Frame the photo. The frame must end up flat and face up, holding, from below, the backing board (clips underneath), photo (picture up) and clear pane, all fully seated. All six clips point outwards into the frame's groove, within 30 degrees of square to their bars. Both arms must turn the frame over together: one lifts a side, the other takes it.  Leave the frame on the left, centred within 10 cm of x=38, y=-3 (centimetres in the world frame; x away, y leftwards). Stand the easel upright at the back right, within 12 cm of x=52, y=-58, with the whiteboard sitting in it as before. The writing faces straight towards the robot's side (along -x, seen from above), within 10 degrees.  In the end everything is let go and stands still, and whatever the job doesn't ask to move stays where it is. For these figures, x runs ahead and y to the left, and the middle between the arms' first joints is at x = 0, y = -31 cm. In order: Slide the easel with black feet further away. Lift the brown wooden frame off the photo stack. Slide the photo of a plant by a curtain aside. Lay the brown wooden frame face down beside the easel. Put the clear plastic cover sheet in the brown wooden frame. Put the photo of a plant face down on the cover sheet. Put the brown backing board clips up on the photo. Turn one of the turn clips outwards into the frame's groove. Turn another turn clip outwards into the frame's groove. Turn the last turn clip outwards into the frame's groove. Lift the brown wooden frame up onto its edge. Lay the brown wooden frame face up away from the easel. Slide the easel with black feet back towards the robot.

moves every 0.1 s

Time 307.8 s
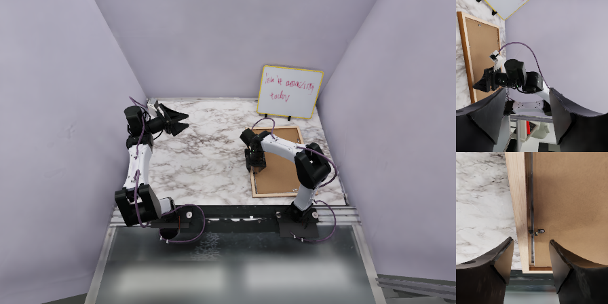C560 R535732354499600507600500505049 L457657380579511561513401501060

R498499502
R498499502
R498499502
R498499502
R498499501
R499499501
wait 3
R498502501500499501500
R497505502
R497509502
R497511502
R497512502
R499514499
R500515498498498500500
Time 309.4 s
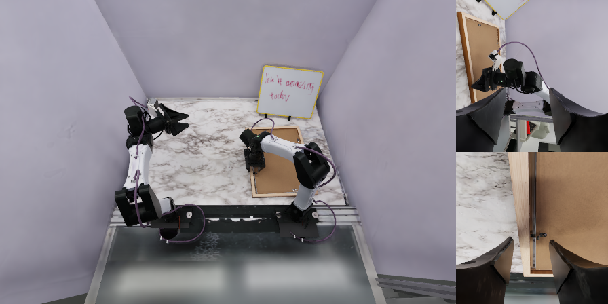C560 R535734355499600507600501505049 L457657380579511561513401501060

R501514497
R500511498
R500509498
R499507499499499501493
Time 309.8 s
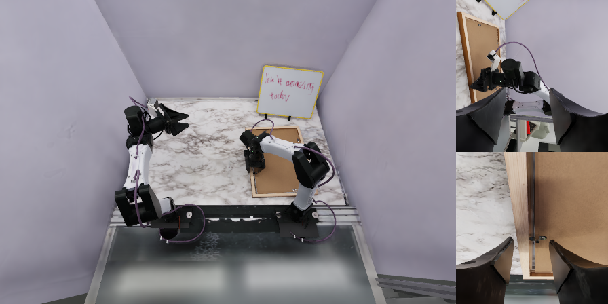C560 R535735355499600507600500505049 L457657380579511561513401501060

R499507499499499500493
R499507498499499500486
R498507498499498500491
R498506498499498500486
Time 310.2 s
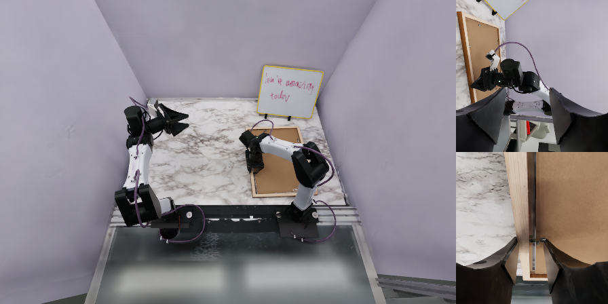C560 R535736355500600507600500505034 L457657380579511561513401501060

R498504499499499500491
R498502499499499501486
R498501499499499501490
R499501499499499500492
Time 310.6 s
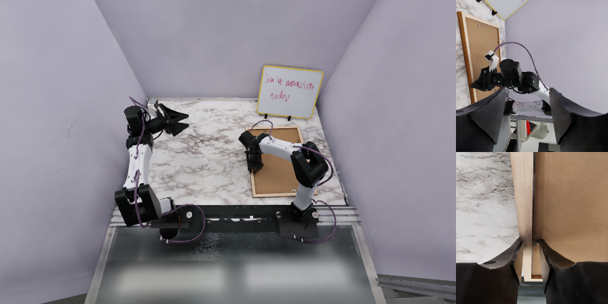C560 R534737354499600507600501505023 L457657380579511561513401501060

R500501499499499500495
R500501499499499500495
hold
R500501499499499500506
hold
R501500499499499500514
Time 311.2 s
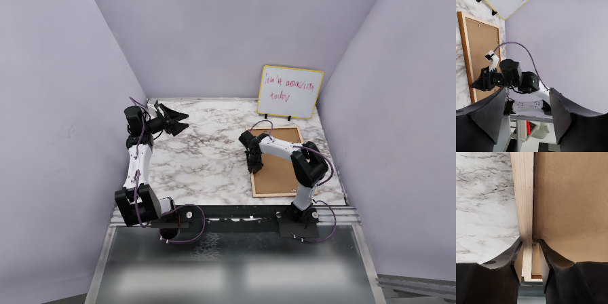C560 R534737354499600506600501506024 L457657380579511561513401501060

R501498499
R502497498
R503496499499501498494
R502492500500501499493
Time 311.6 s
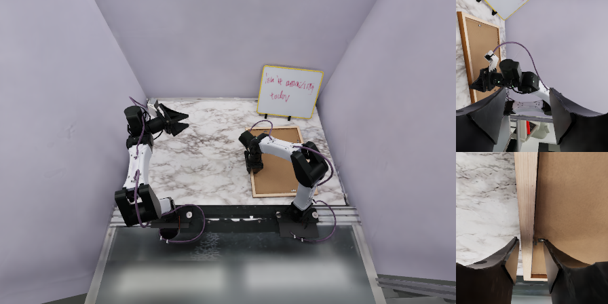C560 R534737354498600505600501507033 L457657380579511561513401501060

R502489500500501499495
R503485498499501498500
R505481496498500497500
R505466505501499500500
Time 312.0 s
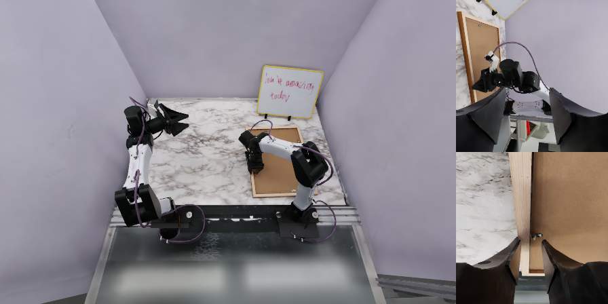C560 R535735353500600502600500508030 L457657380579511561513401501060

R506452513504497502500
R517457522505498502506
R528465528505499503506
R535475526504501502505
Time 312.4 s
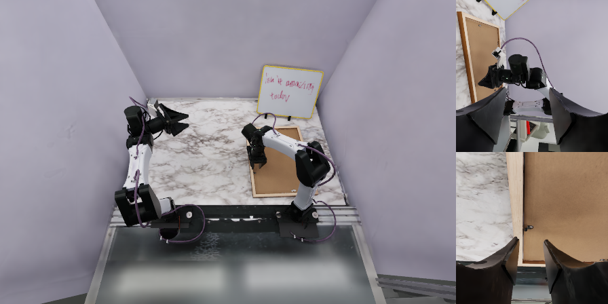C560 R539728358500600503599500510035 L457657380579511561513401501060

R538480526503501501505
R535481527504499502504
R530481526504499503500
R533484528504500503500
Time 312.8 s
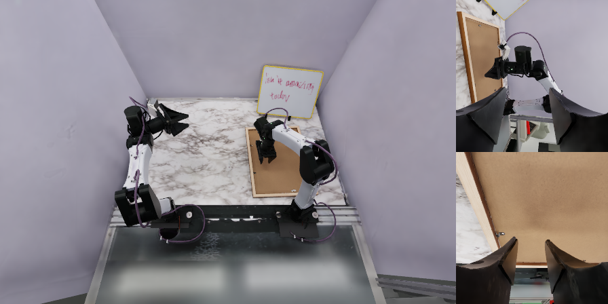C560 R551727365500600503600500509039 L457657380579511561513401501060

R534485528503500502500
R530488526503499502500
R532490527502499501508
R534491527501499501508
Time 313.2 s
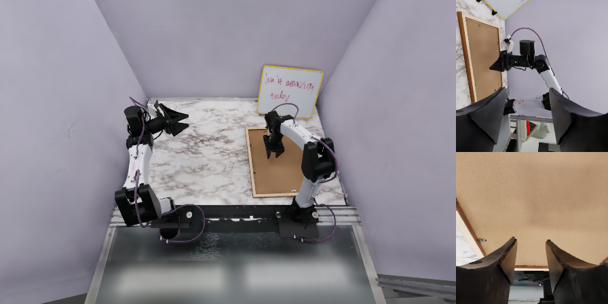C560 R561726372500600504600500509043 L457657380579511561513401501060

R532491525501500501506
R534490527
R535490526
R531489524
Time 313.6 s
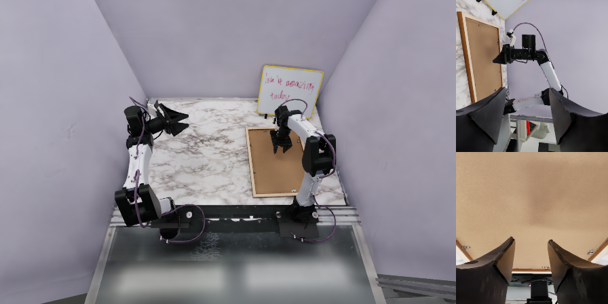C560 R572726380500600503600500508046 L457657380579511561513401501060

R534490525
R535490524501500501500
R532490522
R535490523
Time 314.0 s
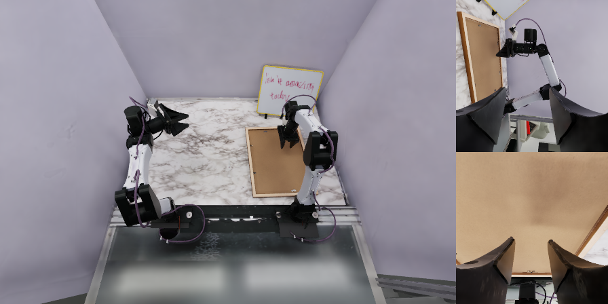C560 R582726388500600503600500508046 L457657380579511561513401501060

R536489522500501501500
R532489521
R534489522
R535489520
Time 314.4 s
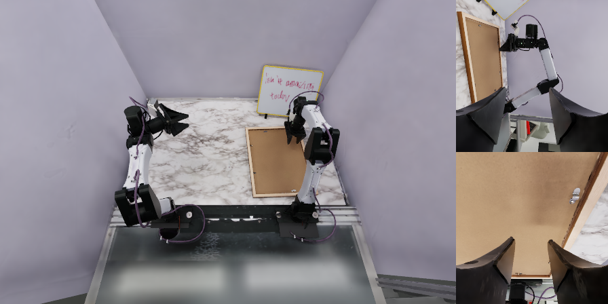C560 R592726395499600503600500507046 L457657380579511561513401501060

R531489518
R531490523503502501500
R528491523504502500500
R525490526505502500500
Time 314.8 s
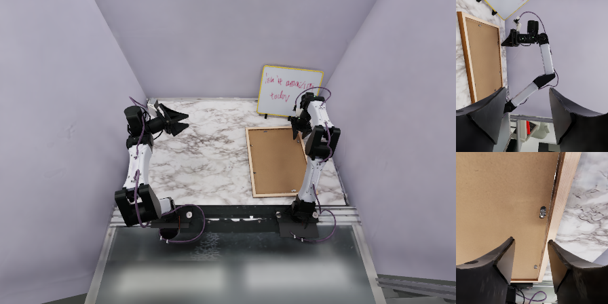C560 R602726403500600505600500507046 L457657380579511561513401501060

R521490522505502500500
R516497512503502500500
R511502503
R508505500
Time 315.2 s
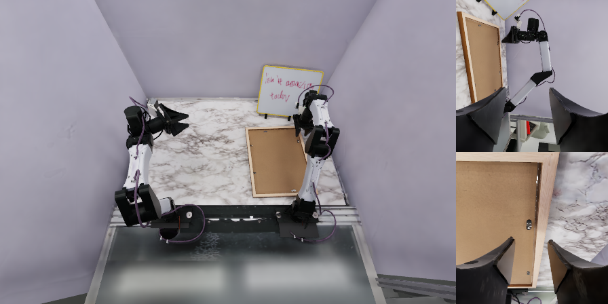C560 R606727407500600506600499507046 L457657380579511561513401501060

R507507499500502501500
R508507501
R508507503501503501500
R508506503502503501500
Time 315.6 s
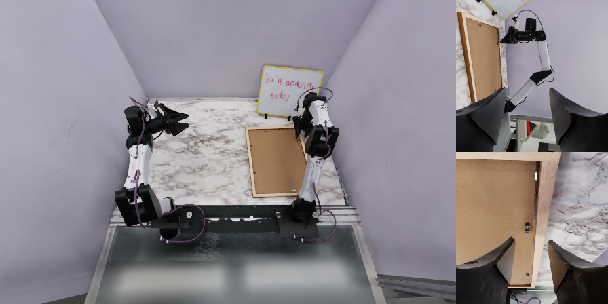C560 R606730407500600503600500507046 L457657380579511561513401501060

R506505502502503501500
R505504502502502501500
R504503501502502501500
R504501502502502501500
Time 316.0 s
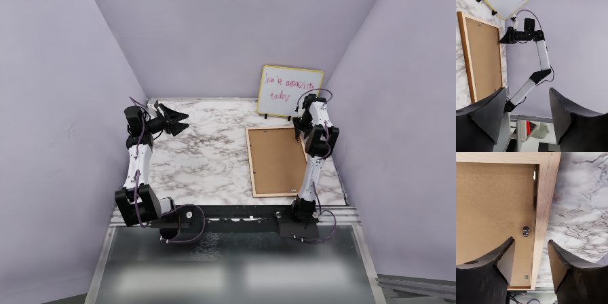C560 R607732406499600503600500507046 L457657380579511561513401501060

R504499502502503501500
R504497503503503501500
R504497503503503500500
R504496503503503500500
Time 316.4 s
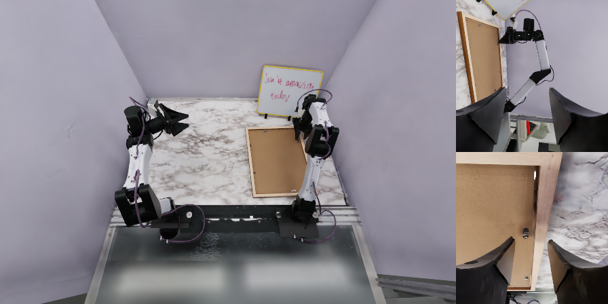C560 R607733406499600503600501507046 L457657380579511561513401501060

R504496502502503500500
R503495502
R501495501
R499495502
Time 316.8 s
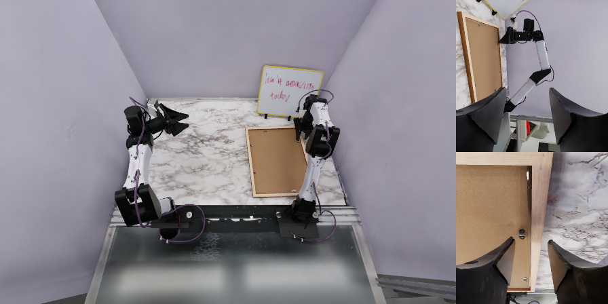C560 R608733406499600503600501505046 L457657380579511561513401501060

R498495502
R499495502
R499495501
R499495501
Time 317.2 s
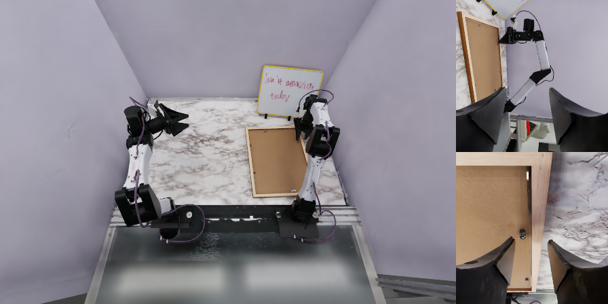C560 R608733406499600503600501504046 L457657380579511561513401501060

R499495501
R499496501
R499496501
R500496501
R500498501502499500500
R501501500503499500500
R501504500503499500500
R500507498
R501507500
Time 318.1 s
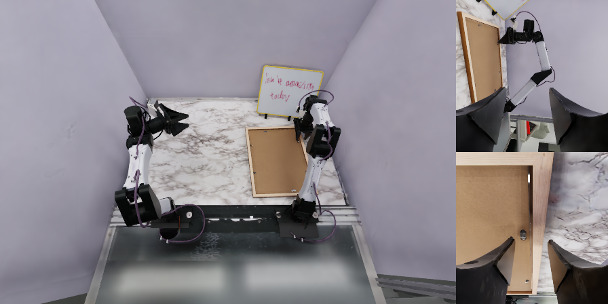C560 R608734406499600505600501504046 L457657380579511561513401501060

R501509499
R501509499
R501507498
R501504498
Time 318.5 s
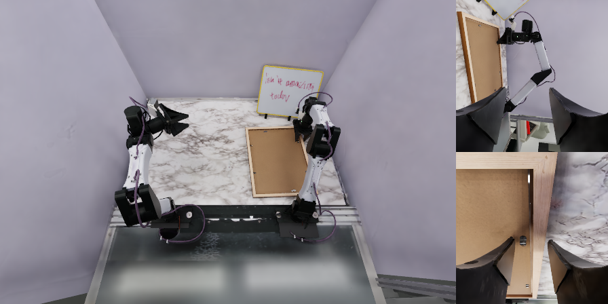C560 R608737406499600505600501504046 L457657380579511561513401501060

hold
hold
hold
R501500498
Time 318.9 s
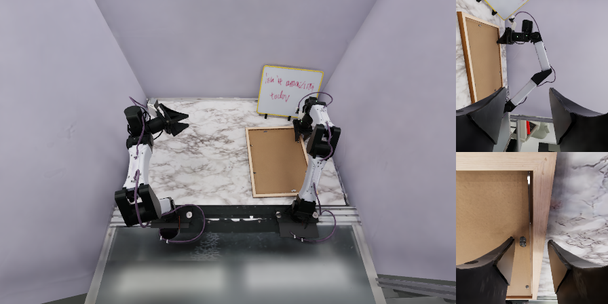C560 R608737406499600506600501504046 L457657380579511561513401501060

R501500498
hold
hold
hold
R501498500499499500500
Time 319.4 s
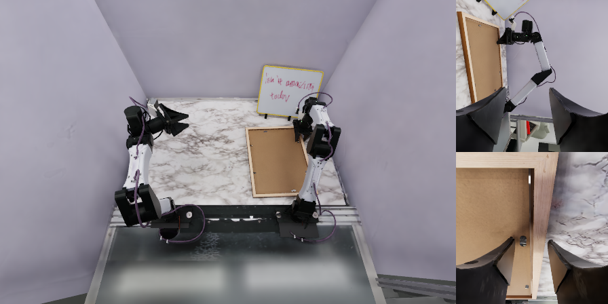C560 R608737406499600506600501505046 L457657380579511561513401501060

R501496501
R503496502
R505496502
R507497503
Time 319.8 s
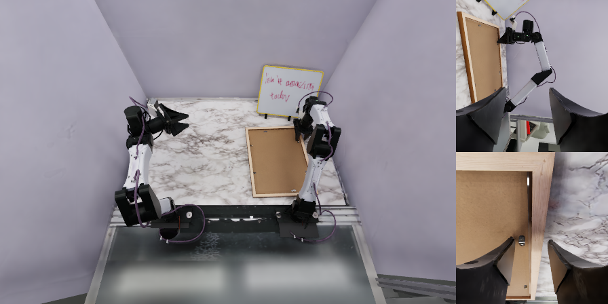C560 R608736407499600508600500506046 L457657380579511561513401501060

R507500501
R507501501
R507504500
R507505500497500500500
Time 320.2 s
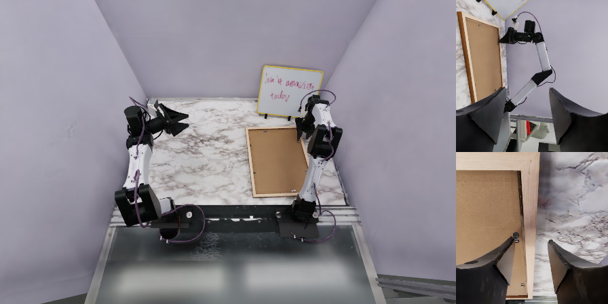C560 R610733408500600509600500505046 L457657380579511561513401501060

R507508499496500500500
R505509499496500500500
R503511499496500501500
R501513498495500501500
